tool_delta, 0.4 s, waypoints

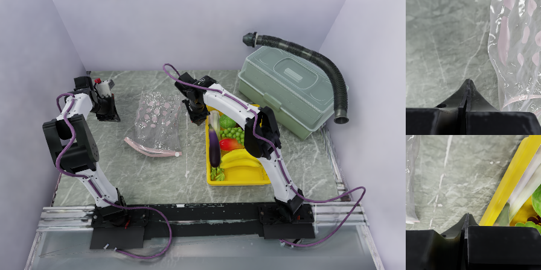R -9 849 565, -9 95 29, 93 -3 36, 0. L -343 857 585, 27 84 47, 96 -28 -3, 0. Camera 942, 1 86 51, 100 -1 0

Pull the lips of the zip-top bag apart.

R509495505504495498500 L504498495500500502501
